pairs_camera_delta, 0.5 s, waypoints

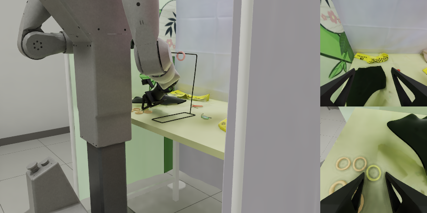R -65 0 1485, -52 60 61, 67 -16 72, 51. L -18 -288 1593, 75 26 61, 60 13 -79, 89. Camera 338, -1 -98 -22

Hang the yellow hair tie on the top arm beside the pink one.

R: position x=-1 y=+5 z=+3 rotation rx=+0.2 ry=+1.0 rz=-0.1 grip=-1 | L: position x=-2 y=-1 z=+1
